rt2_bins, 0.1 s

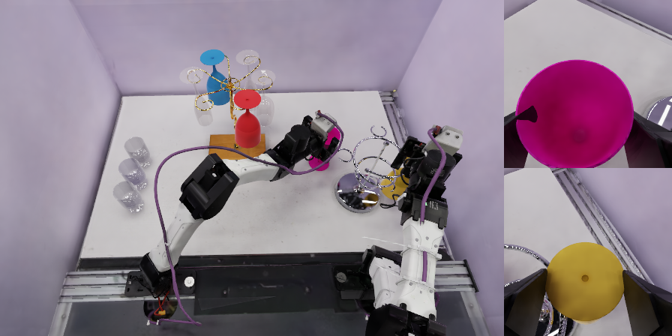R 254 -427 253, 84 -45 -30, -48 -88 -2, 75. L 417 -222 141, 61 -77 -17, -79 -62 -1, 80. Camera -204 25 954, 53 0 -84, -2 -100 -2

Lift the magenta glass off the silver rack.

0 128 128 128 128 128 128 1 128 128 128 128 128 128 145
